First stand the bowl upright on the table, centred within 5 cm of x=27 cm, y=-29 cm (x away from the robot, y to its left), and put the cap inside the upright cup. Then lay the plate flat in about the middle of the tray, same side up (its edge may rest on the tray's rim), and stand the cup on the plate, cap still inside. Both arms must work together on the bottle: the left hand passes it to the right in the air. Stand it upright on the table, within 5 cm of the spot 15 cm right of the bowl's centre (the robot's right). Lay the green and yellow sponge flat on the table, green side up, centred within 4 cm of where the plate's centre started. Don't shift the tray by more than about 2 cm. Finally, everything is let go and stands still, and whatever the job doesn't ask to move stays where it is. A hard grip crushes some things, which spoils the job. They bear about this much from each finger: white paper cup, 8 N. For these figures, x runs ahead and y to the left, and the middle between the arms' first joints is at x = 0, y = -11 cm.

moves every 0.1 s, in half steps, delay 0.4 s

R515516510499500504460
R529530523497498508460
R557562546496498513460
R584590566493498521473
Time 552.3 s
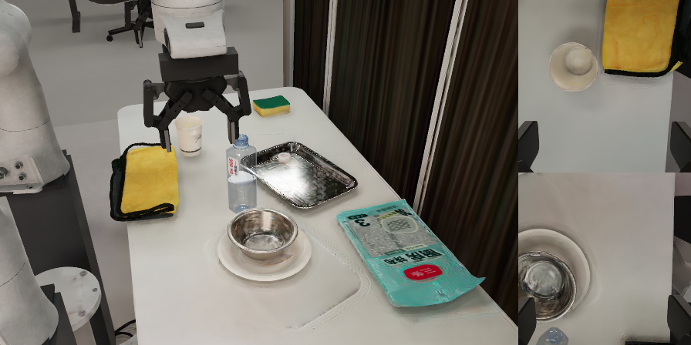C533 R480589404500600502403501476085e367504371 L445590525500600499404499471085e332504491

R606614584491498529487
R618628596490498535500
R627636602490498537500
R629638604490500537500
R629634604490500535500
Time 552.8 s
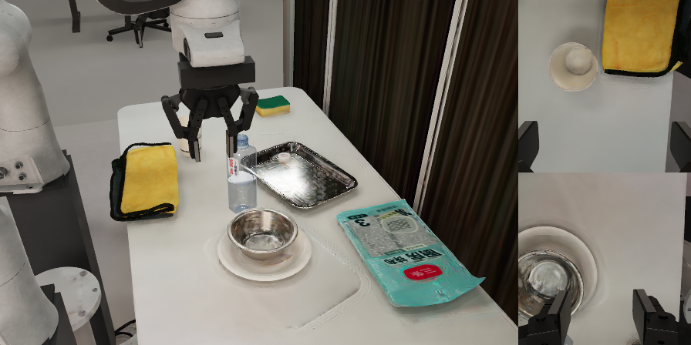C533 R487596409497600500404497474040e381501376 L445590525500600499404499471085e332504491

R627630602491500533500
R616618594491500531500
R609608589491500529500
R586582569492502523500
R566562553493502519500
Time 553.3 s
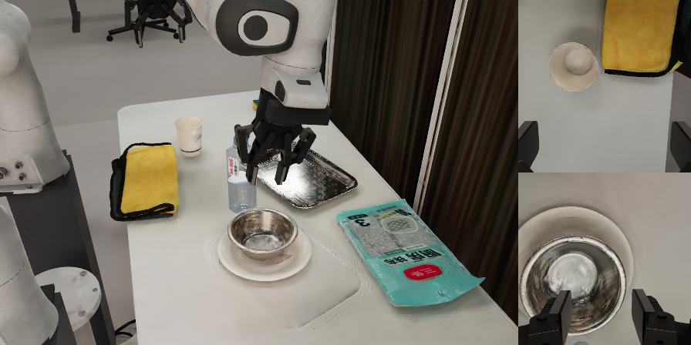C533 R508619425478597493407477471040e422501390 L445590525500600499404499471085e332504491

R539534533496502512500
R519512519497502508500
R507498509
R497492506
R495494505
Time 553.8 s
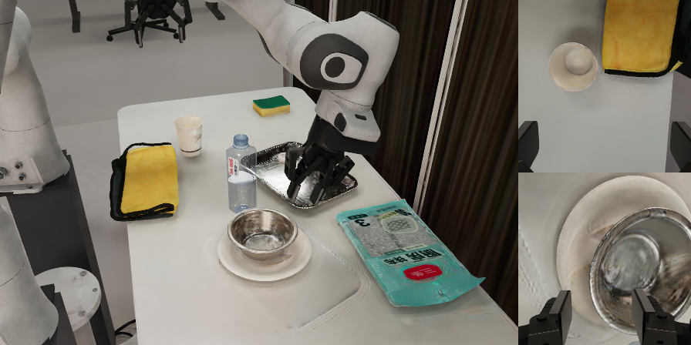C533 R524636437466593489411464471040e449514400 L445590525500600499404499471085e332504491

R493498503
R495500503
hold
hold
hold
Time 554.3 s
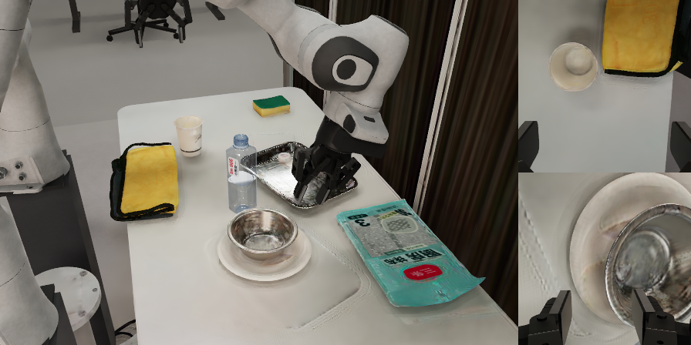C533 R524635437465593489411463472040e451517401 L445590525500600499404499471085e332504491

hold
hold
hold
hold
hold
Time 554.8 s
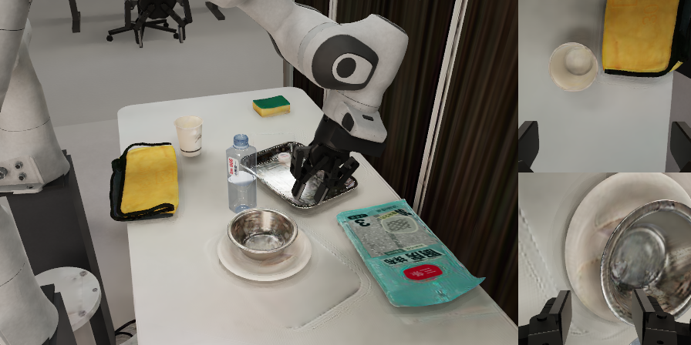C533 R524635438464593489412462473040e451517401 L445590525500600499404499471085e332504491

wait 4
R491516494
R481534491
R472556487
R464574484
R464576484
R466568484
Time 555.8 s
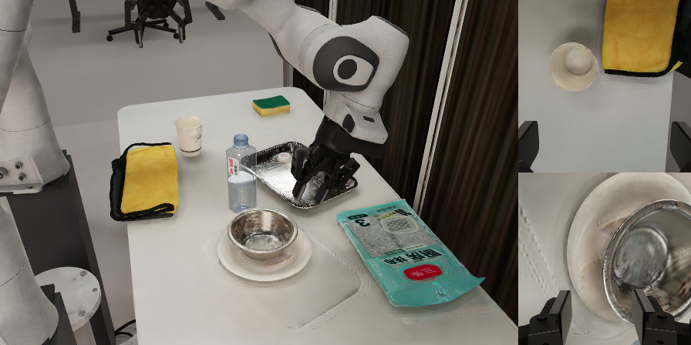C533 R524636438463592489412462473040e452518402 L445590525500600499404499471085e332504491

R474554488
R479540491
R487524494
R493512495
R496506497
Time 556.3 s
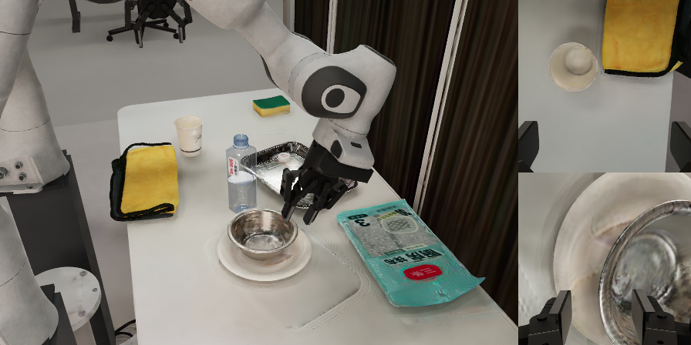C533 R518649436462592488412460473040e454519402 L445590525500600499404499471085e332504491

R498502498
R496502497
R495500495
R495496495
R497494495
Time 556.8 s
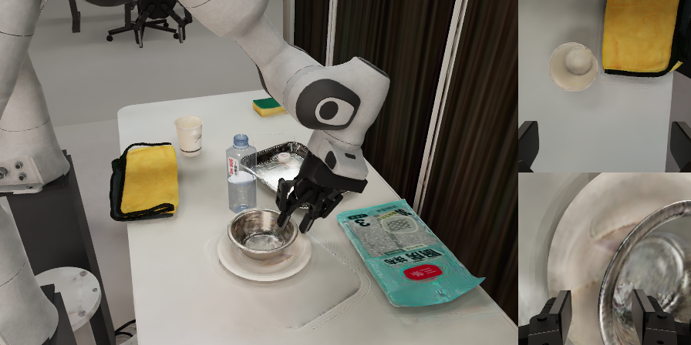C533 R517652435463592489412461473040e454520403 L445590525500600499404499471085e332504491

R496490497500500500460
R498490498500500500460
R498494498500500500463
R498498498500500500477
R498500498500500500488
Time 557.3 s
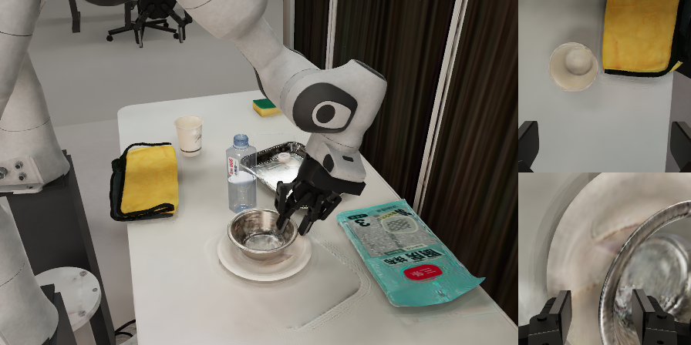C533 R517653435464593489412462473037e454520402 L445590525500600499404499471085e332504491

R500502498500500500488
R502502500500500500488
hold
hold
hold
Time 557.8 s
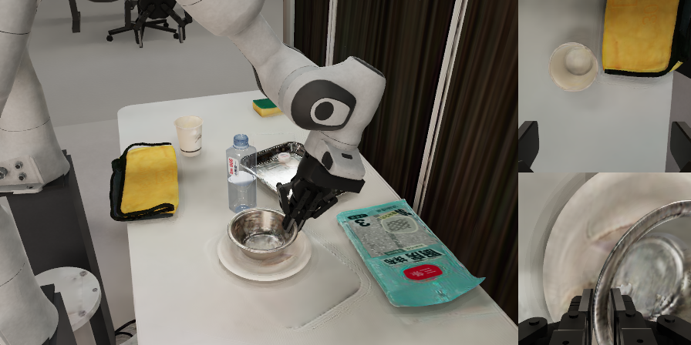C533 R516652435464593489411462473012e452518402 L445590525500600499404499471085e332504491

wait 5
R502476500
R500450500
R473422492 L521514497500498500479
R442400481 L541530495500494500479
R388416466 L581560489500490500482
R342442452 L612590482499484504500
R306470444 L640614474497482506500
R293488442 L657626469494480509500
R314506449 L665630468492480509500
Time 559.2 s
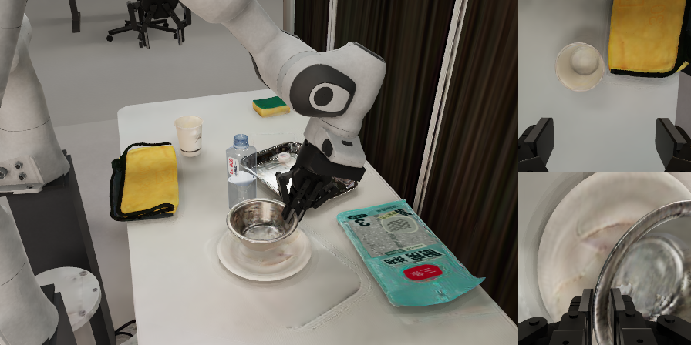C533 R512641432465593488411463473012e444512399 L450593525503600501405503469064e340501493

R338518460504504499490 L669630469492478509500
R392538478504506499490 L671628471493478507500
R436556494504506499490 L669624473495478505500
R468556507504506499490 L666622474497480506500
R486552514504506501490 L666620478499480504500
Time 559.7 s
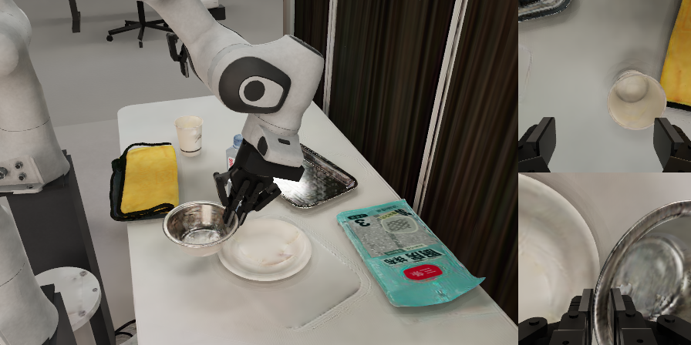C533 R483640422464592486412461472012e429502394 L472611522502600502408503460064e365497499

R493544519504506503490 L659616481501482504500
R495540519503506505490 L653612482501482504500
R495530519503506505490 L624592488503486505500
R497522520503506505490 L596572495504490503500
R499514518504504503490 L561544502504494503500
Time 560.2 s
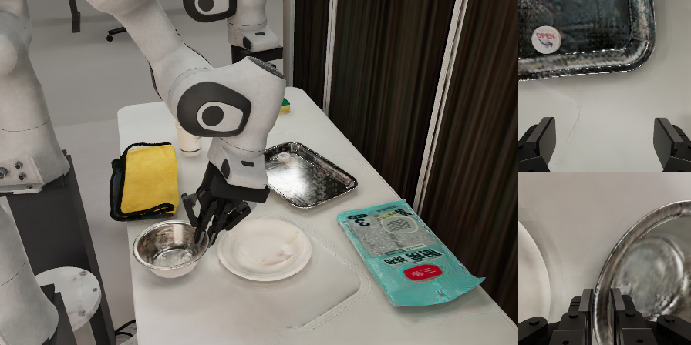C533 R475649419466593487411464471012e425501393 L503633517501600498415500447064e401506507

R499510518504504503490 L531520507506496501500
R499508518502504502490 L513506508506498501500
R499508518502504502490 L505500509506498503500
R499508518502504502518 L501500506506498503500
R500506514502504502518 L499502506506498503500
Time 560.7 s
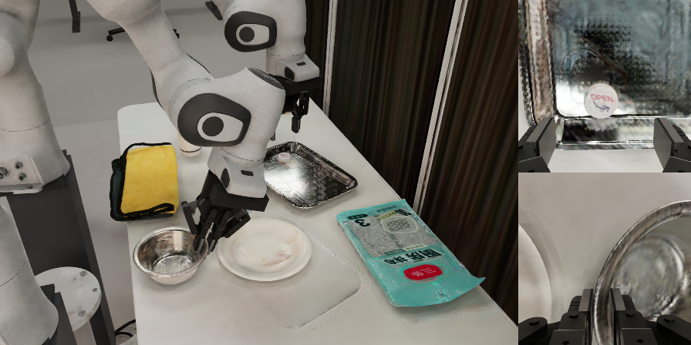C533 R475651419466593487411463471012e428502394 L517644515501600497418499443064e417515510

R501506508502502502518 L497504504
R502504502500502502509 L498504500
hold
hold
R501498496
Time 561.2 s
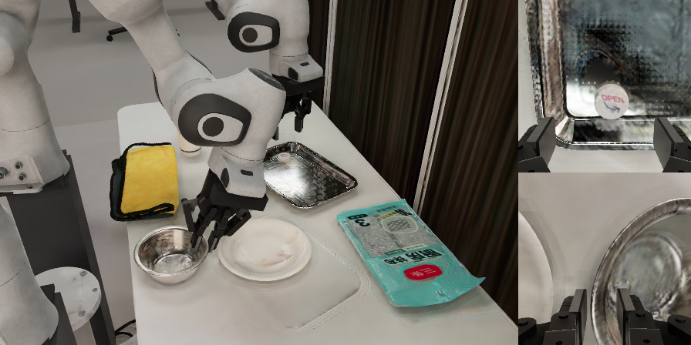C533 R475652422464593489411463472029e429502394 L518643516500600499418500442064e418516510

R499496496
R499496496
R499496496
R499496496
R499496496
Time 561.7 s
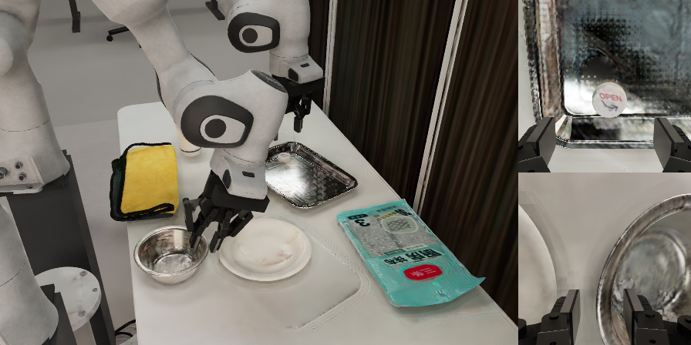C533 R475652422464593489411462473030e430503395 L517644516500600500419500442064e419516510

R499496496
R498496498
R498496498
R498496498
R500496500
R500496500
R500496500
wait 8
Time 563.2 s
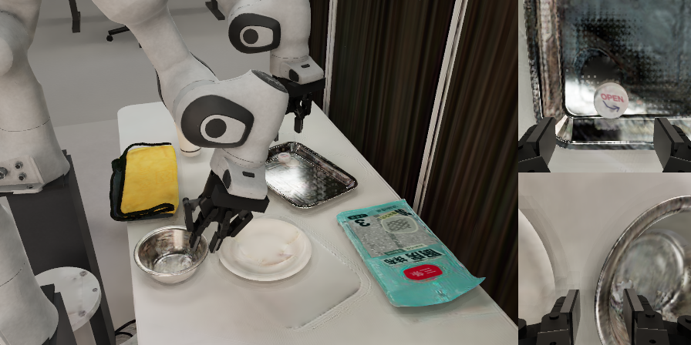C533 R475652422464592489411462473030e430502394 L518644516500600500419500442064e419517510

hold
R508478501 L500520498
R515456505 L501542494
R535438498504518503500 L501562492
R550426492507536507500 L504576490
R554448478512560512500 L502572490
R554476466516574517500 L503562492
R549504461517582519500 L501542496
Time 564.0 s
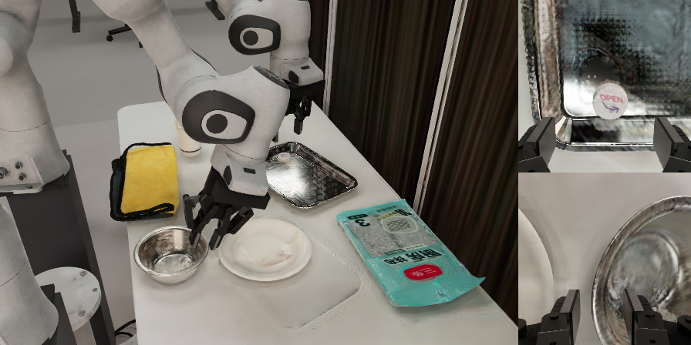C533 R476648422463592489411461474030e428502393 L517647515499600500418499442064e420518510

R543522460517584521500 L498526500
R542530464515586523500 L500512502
R544534469514584525500 L502504502
R545534471514584527500
R547534471516584527500
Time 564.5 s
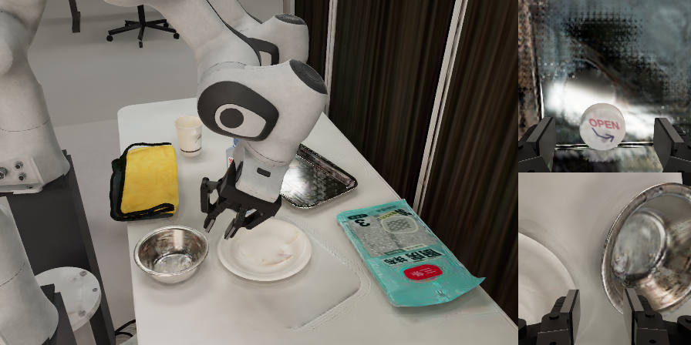C533 R484640416457588521413453515030e428501388 L516658514499600499418498443064e425522510

R548534469516586525500
R548534465516586525500
R547532463514586525500
R545532461514584525500
R543532458514584525500 L498502502
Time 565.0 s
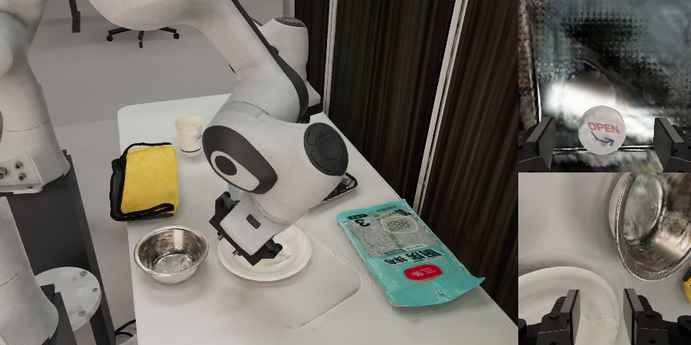C533 R491642411465578553440439551030e434503383 L517658514499600499418499443064e425523510

R539534458516584525500 L496502501
R535534459515576523500 L496502501500500500460
R529534460511566520500 L496502501500500500460
R517530470506542515500 L498502500500500500460
R509526481500524510500 L498500500500500500460
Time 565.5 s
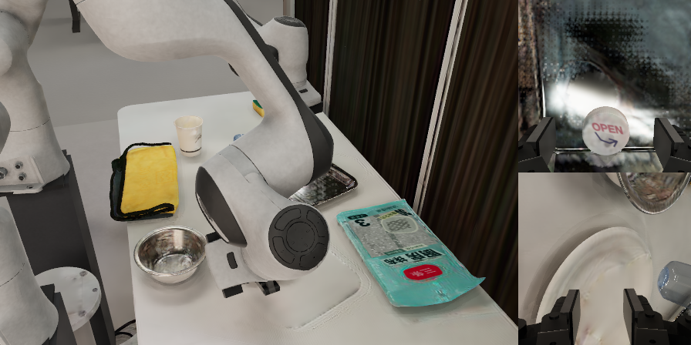C533 R500644405491567574482426565030e438505379 L517658514500600500418500442063e425523510

R504524488499512506500 L500500500500500500470
R503522492497506506500 L500500500500500500470
R501524492497504504500 L500498500500500500470
R501524492
R501524492
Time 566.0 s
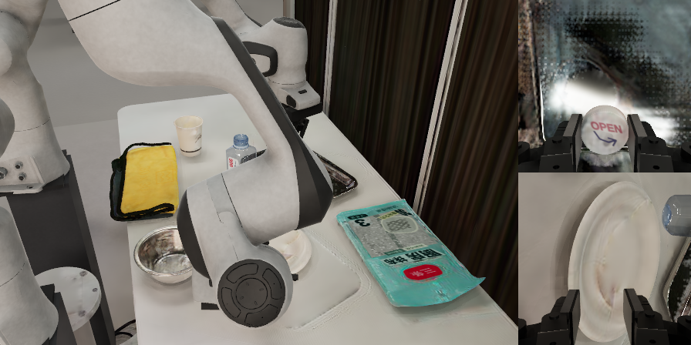C533 R503645402504563577501422563030e440506377 L517658514500600500418500442030e425523510

R501520492
R503512494
R507504497
R508498499
R506496499
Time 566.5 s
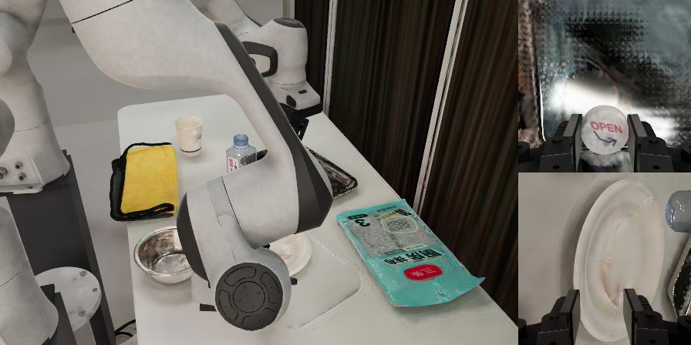C533 R502648401504564577504423564030e441506377 L517658514500600500418500442030e425523510

R504496501
hold
hold
hold
hold
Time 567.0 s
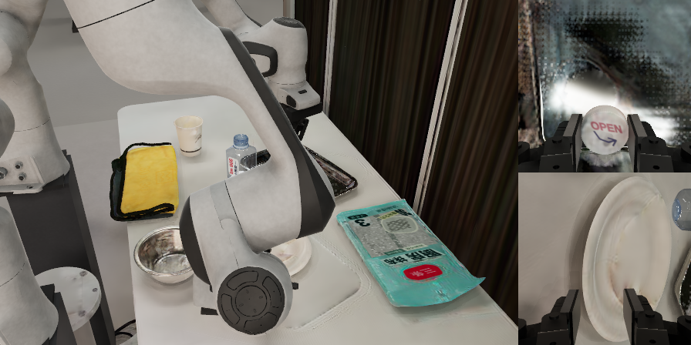C533 R503648401504564576504423564030e442507377 L517658514500600500418500442030e425523510

L498474500
L498448500
L475414504
L448388508
L396384514
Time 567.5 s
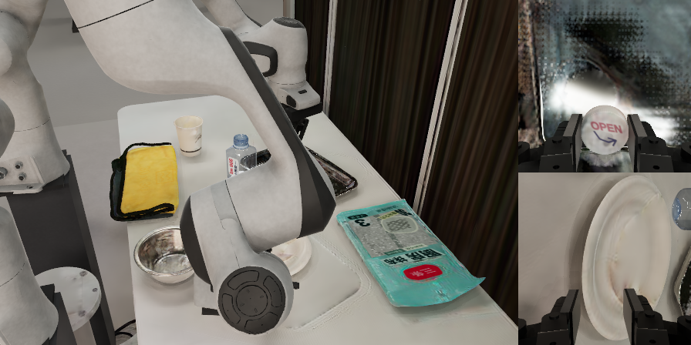C533 R503648401504564576503423564030e442507377 L517658514500600500418500442030e424521510

L353390521
L317408527
L299422528495502503490
L291438525494502501490
L294450523492502501490
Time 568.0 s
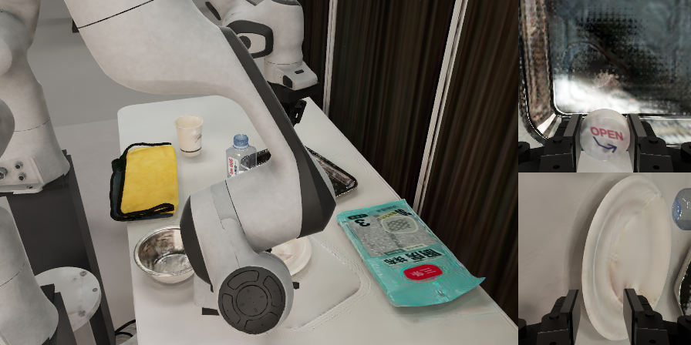C533 R503648401504564576503423564030e442507377 L508641517501600502419502442029e410511508

L306462521492502499490
L318472521494502497490
L358478513495502495490
L393484507495500495490
L437488500493500495490
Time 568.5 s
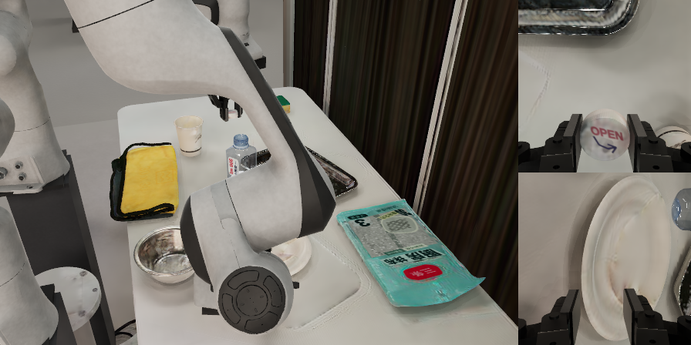C533 R503648401504564577503423564030e442507376 L476632523497600502419499442029e387499505

L470492495493502495490
L491494494495502495490
L501498496494502497490
L501498496494502497490
L501498496494502497490
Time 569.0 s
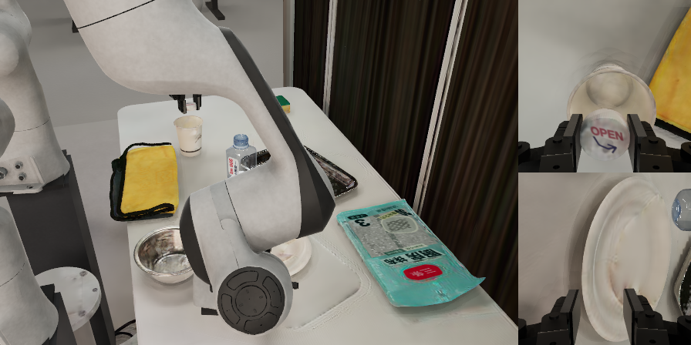C533 R503648401504564577503423564030e442507376 L456630526498600502419500442029e368496501

hold
hold
hold
hold
hold
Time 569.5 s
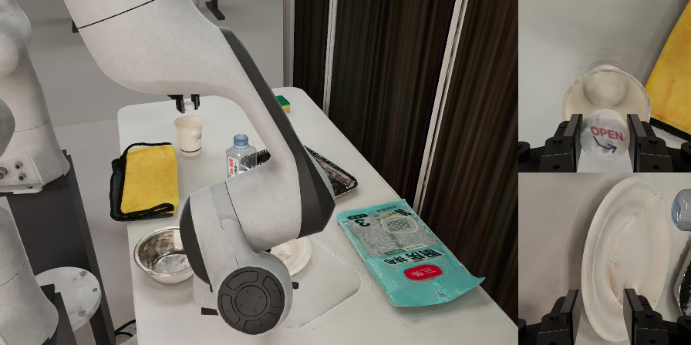C533 R503648401504564577503423564030e442507376 L457629525499600501418500442029e366496501

hold
hold
hold
hold
hold
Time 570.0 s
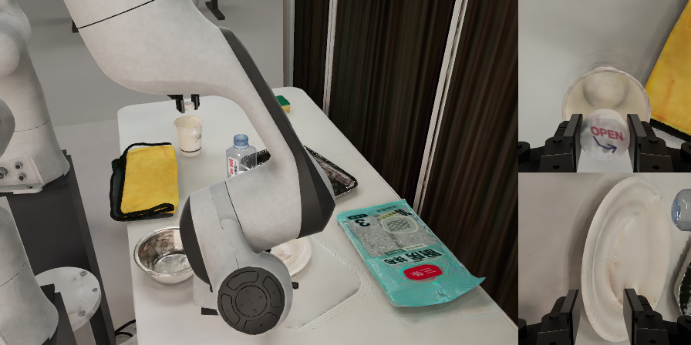C533 R503648401504564577503423564030e442507376 L457629525500600500418500443029e366496500

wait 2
L502518500
L502534500
L502542500
L504548501
L504546501
L504542499
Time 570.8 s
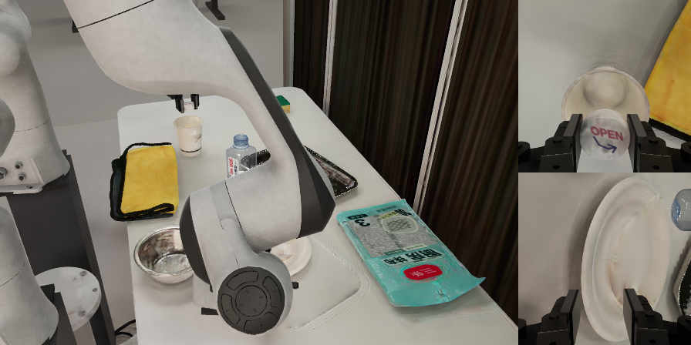C533 R503648401504564577503423564030e442507376 L456630525501600500418501443029e366496500

L506532499
L506524501
L508518501
L508514501
L508514501
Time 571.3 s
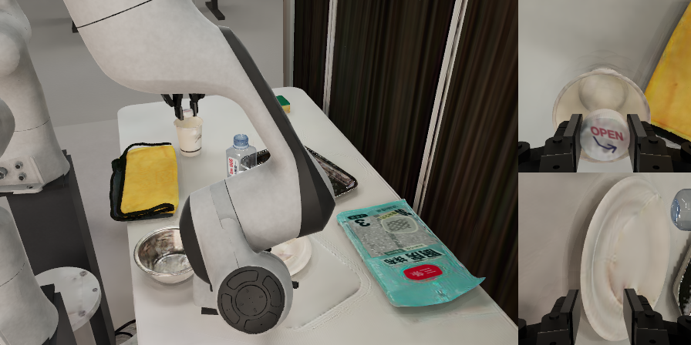C533 R503648401504564577503423564030e442507376 L455635525501600500418501443029e369496501

L508514501
L508512501500500502514
L508510501500500502507
L508506501500498502507
L508500501
L508496501
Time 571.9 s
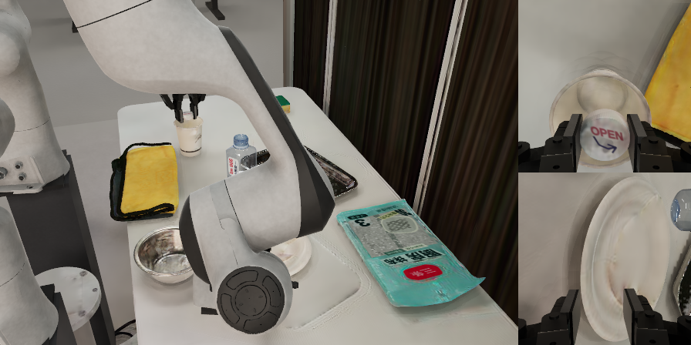C533 R503648401504564577503423564030e442507376 L455637525500600500418500443033e372496502

L504496501
L500496500
L496498499
L494498499
L494498499
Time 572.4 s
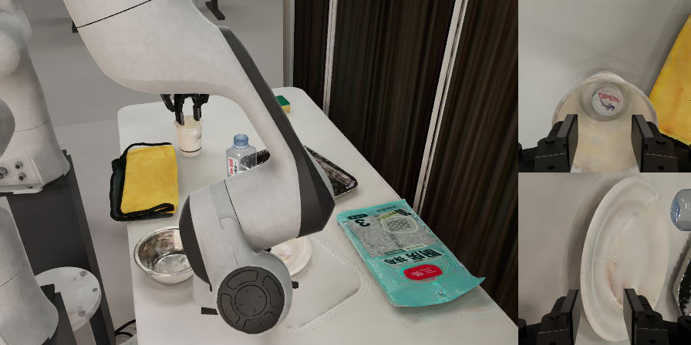C533 R503648401504564577503423564030e442507376 L457637525500600500418500443036e374496503

L496498499
L496498499
hold
hold
hold
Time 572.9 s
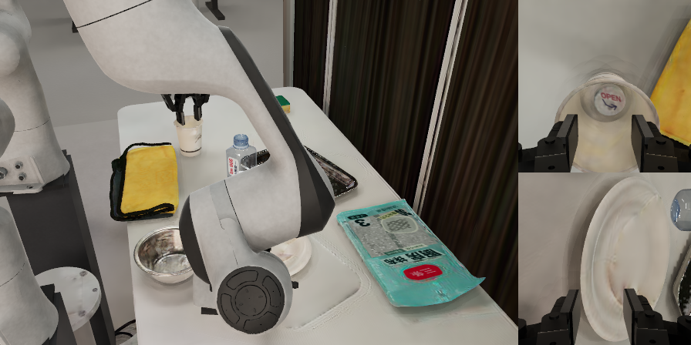C533 R503648401504564577503423564030e442507376 L457637525500600500419500442036e374496503

hold
hold
hold
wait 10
R499516504 L498476502
R496530510 L498450502
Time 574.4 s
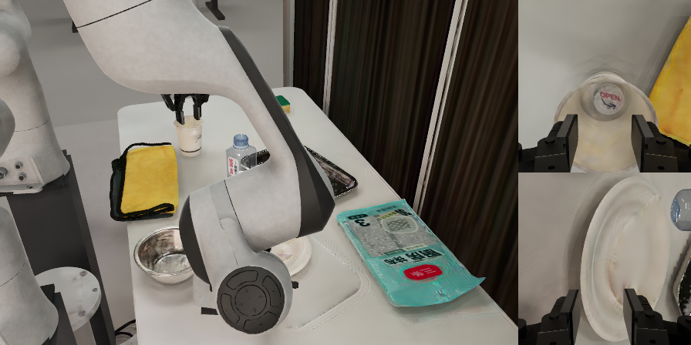C533 R503648401504564577503423564030e442507376 L457637525500600500419499442036e371496502

R498540514 L487440516480500485540
R497550516 L481436531462500470540
R501554516 L470464546441498454540
R504556515 L455494551430498446533
R505548517 L452520549426496443519
R509540522 L456532548424496441506
R512532526 L468532546434496447500
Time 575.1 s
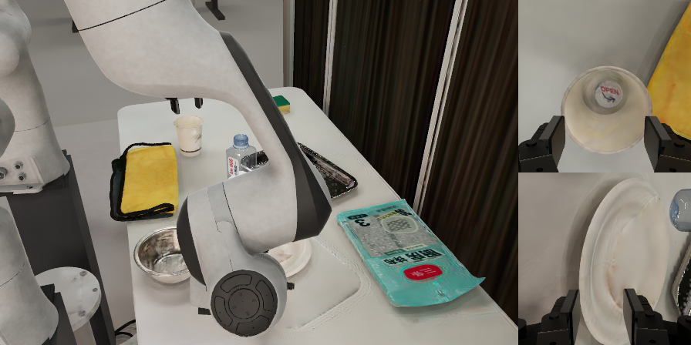C533 R502650403505563578504422563030e443508377 L455629529509599486419499441066e365496503

R514528529 L479532553445496455500
R514526529 L497530554470496473500
R514526529 L512530551489498490500
R511526520 L520528538
R510526514 L524518526
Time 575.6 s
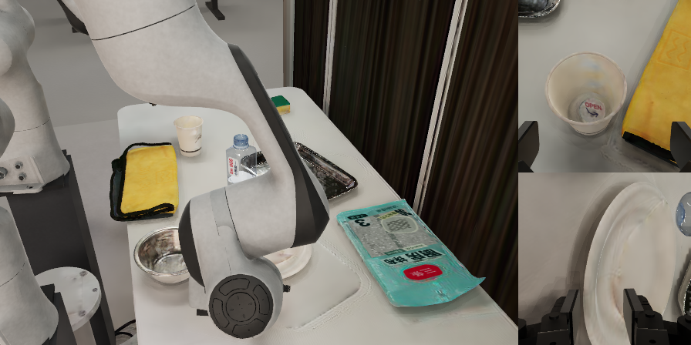C533 R501653407505563578504422562030e445509378 L443630534542569442420499440085e362497512

R511526508 L521514522
R509526506 L519512519503496496500
R510526504 L513514518
R509524506 L506514513
R507520505498498502470 L500512510
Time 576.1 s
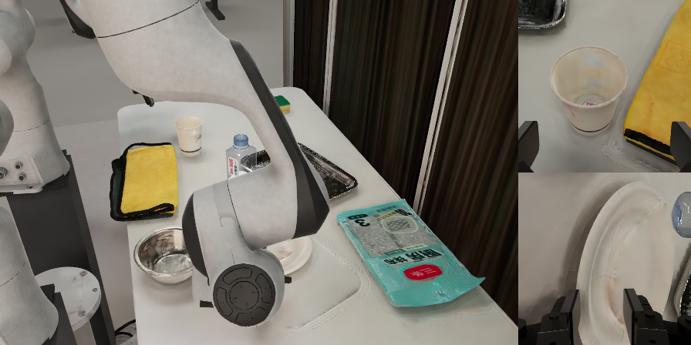C533 R502653409505563578503422563030e446509379 L444632538543567439420498441085e370497516

R506514503498498500470 L499506506
R504506501500500500473
R502498498500500500488 L500494498
R501494496 L500494498
R498492498 L501494496
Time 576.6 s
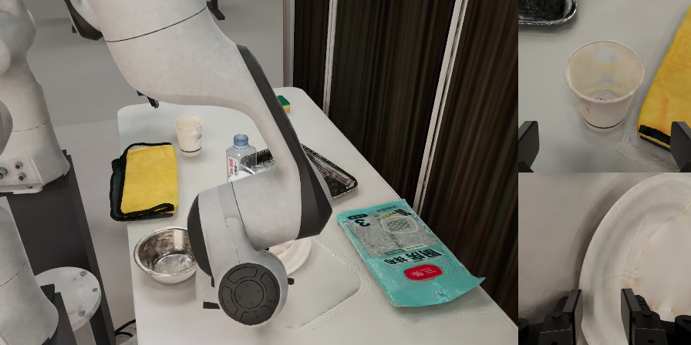C533 R502656410503564577504423564012e447511379 L445634540544567441420499440085e374498517

R498492498 L501494496
R496492497 L501494496
R496492497 L501494496
R496492497 L500494498
R496492497 L500494498
